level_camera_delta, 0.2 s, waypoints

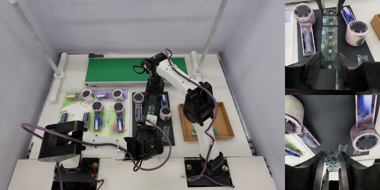R 66 750 417, 2 100 -8, 98 -4 -21, 27. L 43 754 299, 20 25 95, 98 -3 -20, 28. Camera 851, 1 86 52, 100 -2 0

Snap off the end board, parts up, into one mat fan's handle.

R480497483510490502473 L500506498498502504472
